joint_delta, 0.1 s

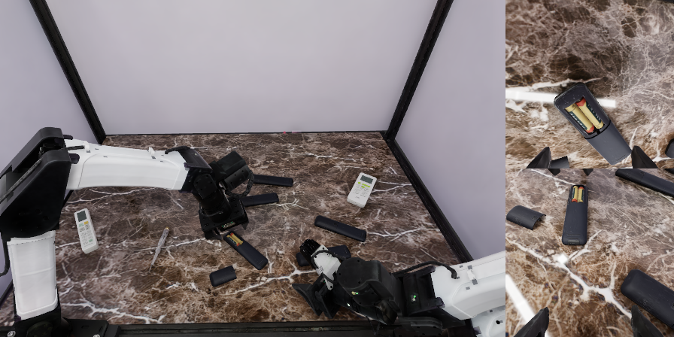R joints 81 72 13 21 23 16, 129 -125 55, 54 62 -57, 75 -66 0, 64. L joints -53 112 81 -44 3 -73, 243 53 60, 9 -24 -97, 31 -92 26, 64. Camera -174 -20 663, 73 3 -68, 4 -100 -1

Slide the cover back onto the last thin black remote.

R496512511510493494501 L483366295788501780501
